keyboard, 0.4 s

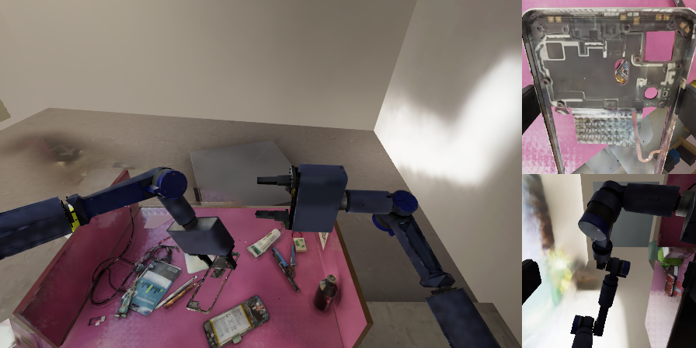R 15 333 371, -100 0 0, 0 100 0, 82. L -87 585 391, 43 90 -10, 83 -44 -35, 75. Base. Camera 710, 2 59 81, 100 -3 0

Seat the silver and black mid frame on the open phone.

R> x1 L> d13 r62 w4 k3 q4 l16 x11
